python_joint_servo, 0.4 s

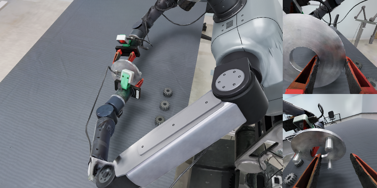R joints 7 130 -76 88 -26 -109, 396 -90 142, 11 99 -10, 96 -13 -26, 56. L joints -5 145 -74 -61 27 101, 316 -27 128, -19 -97 -13, -98 20 1, 45. Camera 122 614 829, 17 -62 -77, -97 -26 0
right.servo_j([0.127, 2.275, -1.322, 1.537, -0.462, -1.898])
right.gripper.move(0.056)
left.servo_j([-0.090, 2.524, -1.296, -1.067, 0.468, 1.765])
left.gripper.move(0.045)

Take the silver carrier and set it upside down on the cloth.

right.servo_j([0.152, 2.198, -1.279, 1.526, -0.488, -1.875])
right.gripper.move(0.057)
left.servo_j([-0.095, 2.523, -1.289, -1.015, 0.461, 1.712])
left.gripper.move(0.020)
